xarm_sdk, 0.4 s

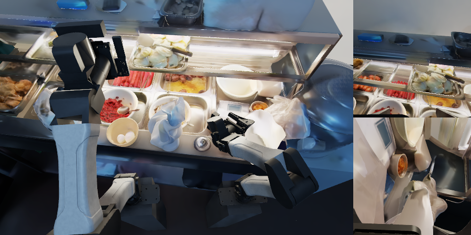R 260 -284 94, 64 -71 -29, 23 -18 96, 62. L 286 225 472, 98 0 -21, 0 -100 2, 74. Camera -164 47 842, 55 -1 -83, -4 -100 -2
right.set_servo_cartesian([260.1, -284.2, 93.7, 106.9, 3.0, 42.9])
right.set_gripper_position(712)
left.set_servo_cartesian([285.5, 224.5, 471.9, 173.4, -77.9, 6.5])
left.set_gripper_position(850)

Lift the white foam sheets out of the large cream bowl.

right.set_servo_cartesian([260.5, -287.1, 80.8, 108.1, 5.4, 41.9])
right.set_gripper_position(588)
left.set_servo_cartesian([285.4, 224.5, 472.0, 173.4, -78.0, 6.5])
